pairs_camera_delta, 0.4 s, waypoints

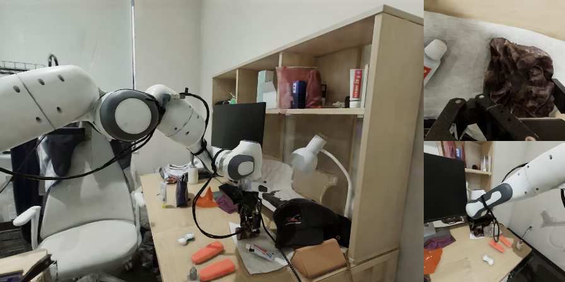R 137 343 799, -1 99 12, -33 -12 94, 69. Camera 461, 2 -99 -13

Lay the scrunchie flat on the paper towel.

position x=+3 y=+2 z=-1 rotation rx=+0.2 ry=-0.3 rz=+0.9 grip=-41
